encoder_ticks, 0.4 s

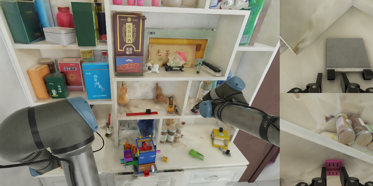R joints -85 -97 -105 -36 103 159, 639 -321 270, 47 27 -84, -49 87 0, 25. L joints -65 -120 -121 4 101 -14, 606 500 26, 43 39 -81, 67 -74 -1, 32. Camera -95 108 817, 86 -9 -50, -8 -100 3
1083,946,848,1640,3216,3862,25,1314,679,670,2098,3192,1893,32

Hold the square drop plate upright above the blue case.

1083,946,848,1640,3216,3862,0,1315,670,675,2101,3190,1894,32
